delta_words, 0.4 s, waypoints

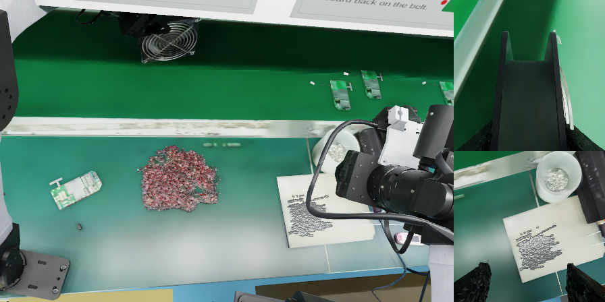R 303 484 173, 8 90 44, 98 1 -20, 57. L -19 582 513, 74 63 23, 32 -2 -95, 41. Camera 718, 18 91 37, 98 -19 0

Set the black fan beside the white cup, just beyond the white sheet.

R right 0 tipaway 0 close 1 L right 51 down 6 near 38 cw 2 close 41
